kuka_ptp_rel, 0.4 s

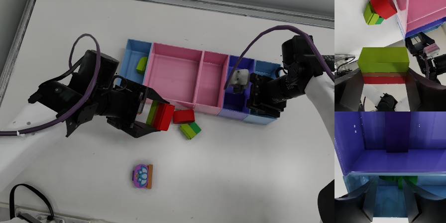R joints 9 130 106 -64 -20 -79, 431 -209 44, -2 34 -94, 100 -3 -3, 44. L joints -19 96 67 -35 31 -101, 327 65 154, 18 -62 -76, 92 -16 35, 63. Camera 187 21 746, 25 4 -97, 17 -99 0

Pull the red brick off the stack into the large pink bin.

R: PTP_REL {A1 2.47, A2 -4.90, A3 4.79, A4 -1.18, A5 -2.19, A6 21.94}
R: GRIP(43.6)
L: GRIP(21.9)
